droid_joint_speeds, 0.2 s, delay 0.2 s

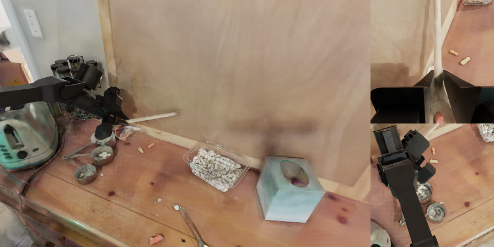R joints -5 119 107 -34 22 58, 552 -112 105, 60 -43 -67, -79 -42 -44, 11. Camera 85 -562 534, 75 34 -57, 44 -90 5

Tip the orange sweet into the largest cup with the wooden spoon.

[0.02, -0.38, -1.05, 1.49, 0.04, -0.09, 1.00]
